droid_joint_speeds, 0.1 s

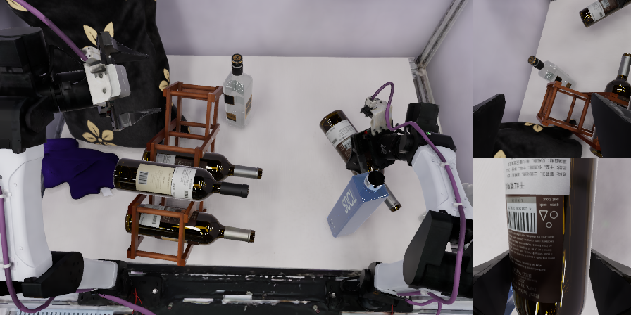R joints -12 84 61 -41 -32 -31, 321 -296 118, 46 44 -77, 50 -85 -19, 74. L joints -1 82 119 -69 61 61, 282 165 468, 39 -89 -25, -83 -21 -52, 84. Camera -120 -7 981, 45 3 -89, 2 -100 -2

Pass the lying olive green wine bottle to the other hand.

[0.27, -0.04, 0.34, -0.13, 0.02, -0.14, 0.60, -0.21, -0.09, -0.06, 0.01, -0.15, 0.33, 0.00]
